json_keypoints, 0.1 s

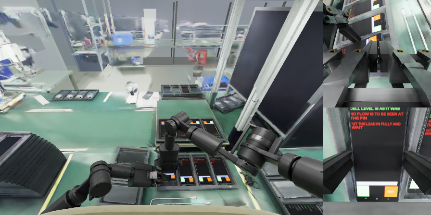R 495 -39 22, 0 0 -100, 2 -100 0, 74. L 420 -20 69, 20 -72 -67, -95 3 -32, 3. Base. Camera 113 0 753, 80 0 -61, 0 -100 0
{"right": {"points": [494.6, -38.9, 142.4, 493.5, 7.5, 22.3, 495.8, -86.2, 22.6]}, "left": {"points": [395.3, 65.4, 149.2, 408.7, -20.1, 65.4, 430.8, -20.8, 72.8]}, "base": [0.0, 0.0, 0.000]}

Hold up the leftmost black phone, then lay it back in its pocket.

{"right": {"points": [491.1, -36.8, 146.8, 493.7, 4.7, 26.9, 495.4, -78.0, 26.9]}, "left": {"points": [390.3, 66.8, 150.4, 394.5, -17.9, 63.4, 430.4, -19.0, 74.4]}}
